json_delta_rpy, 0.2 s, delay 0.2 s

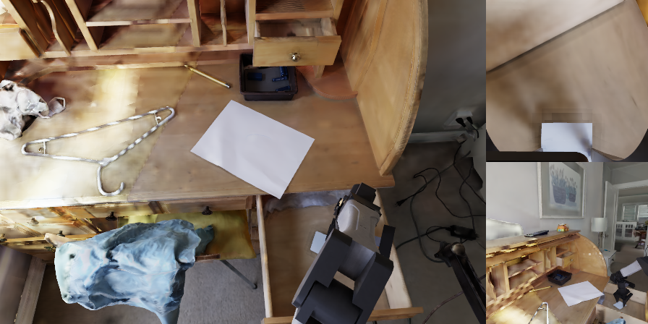R 355 -267 48, -16 -23 -96, -88 47 4, 55. Camera 156 -11 912, 48 -3 -87, -6 -100 0

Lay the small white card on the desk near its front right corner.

{"arm": {"position": {"x": 3.1, "y": 2.7, "z": 20.9}, "rotation": {"roll": -1.8, "pitch": -0.2, "yaw": 12.2}, "grip": 0.69}}
